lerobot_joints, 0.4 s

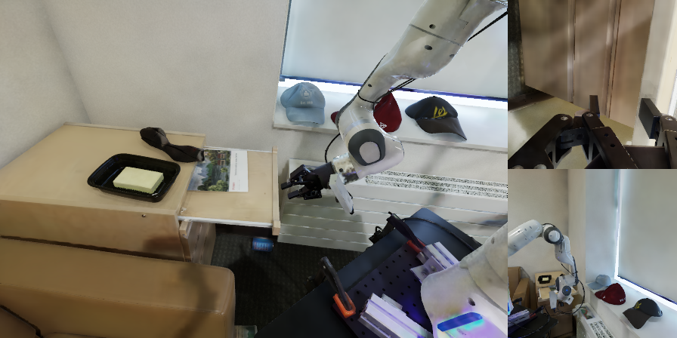R joints -40 53 15 -125 95 138 -89, 478 -35 -57, 49 64 -59, 35 47 81, 42. Camera 81 410 506, 62 -46 -64, -55 -83 7
{"j1.pos": -39.8, "j2.pos": 53.1, "j3.pos": 14.8, "j4.pos": -124.8, "j5.pos": 94.5, "j6.pos": 138.0, "j7.pos": -89.3, "grip.pos": 49}

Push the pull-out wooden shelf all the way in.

{"j1.pos": -38.9, "j2.pos": 58.3, "j3.pos": 17.4, "j4.pos": -120.2, "j5.pos": 95.8, "j6.pos": 135.8, "j7.pos": -90.0, "grip.pos": 50}
